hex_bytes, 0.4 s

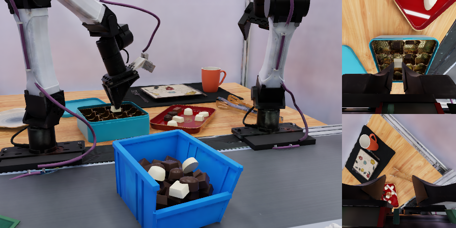R 303 96 1242, 21 74 64, 83 21 -52, 84. L -164 277 1047, 30 95 14, 43 -1 -90, 24. Camera 354, 0 29 96, 100 0 0

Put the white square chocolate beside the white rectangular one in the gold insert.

8008008008008008000007FF7FC8067F5804802D7C
